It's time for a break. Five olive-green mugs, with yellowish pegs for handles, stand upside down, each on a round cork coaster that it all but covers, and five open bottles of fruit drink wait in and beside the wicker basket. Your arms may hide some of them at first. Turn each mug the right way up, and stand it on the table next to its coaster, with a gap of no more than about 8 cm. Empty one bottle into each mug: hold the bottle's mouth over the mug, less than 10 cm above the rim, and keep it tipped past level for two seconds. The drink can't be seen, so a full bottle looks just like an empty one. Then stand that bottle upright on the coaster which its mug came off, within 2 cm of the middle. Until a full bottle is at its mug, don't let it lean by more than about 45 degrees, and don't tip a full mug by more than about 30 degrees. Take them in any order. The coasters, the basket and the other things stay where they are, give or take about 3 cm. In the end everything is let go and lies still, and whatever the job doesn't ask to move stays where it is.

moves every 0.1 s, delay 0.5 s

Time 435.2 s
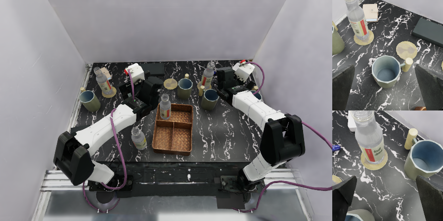C560 R590669388567535565570499428090 L462652371450521584586498552090

L528497471505511499500
L527503473504511500500
L527507475503511499500
L525511477502511499500
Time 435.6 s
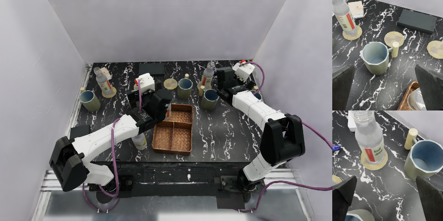C560 R590669388567535565570499428090 L474653362463519591592499538090

L525515479500511499500
L523521482499511499500
L522523486497511499500
L517520491497508498500
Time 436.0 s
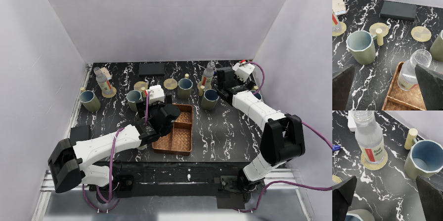C560 R590669388567535565570499428090 L485658354477519595597500524090

L515519495497507499500
L513517497497506498500
L511517498498505498500
L511515498498505498500
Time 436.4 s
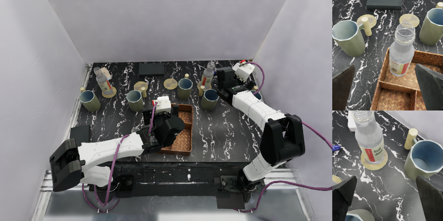C560 R590669388567535565570499428090 L491665348487520597599501513090

L509510498499504497500
L508506500499504497500
L507504503499503497500
L506504504499503498500
